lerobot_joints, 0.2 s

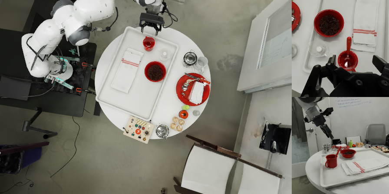R joints 27 48 14 -63 -31 88 -42, 606 304 228, -4 -50 -87, -100 8 0, 84. Camera 675 -247 1351, -2 11 -99, 99 15 0
{"j1.pos": 26.7, "j2.pos": 48.1, "j3.pos": 13.8, "j4.pos": -63.2, "j5.pos": -31.2, "j6.pos": 87.6, "j7.pos": -41.6, "grip.pos": 100}

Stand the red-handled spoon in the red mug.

{"j1.pos": 26.8, "j2.pos": 48.1, "j3.pos": 13.8, "j4.pos": -63.3, "j5.pos": -31.2, "j6.pos": 87.6, "j7.pos": -41.6, "grip.pos": 100}
